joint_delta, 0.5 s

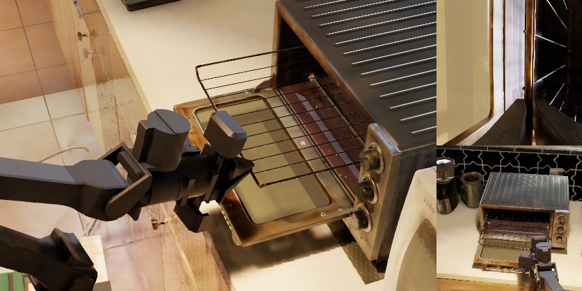R joints 20 51 16 15 -3 -86, 294 112 151, 87 36 -34, 34 4 94, 3. Camera 73 -652 902, 17 73 -67, 97 -23 0

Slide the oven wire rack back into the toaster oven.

R480589530559478488497
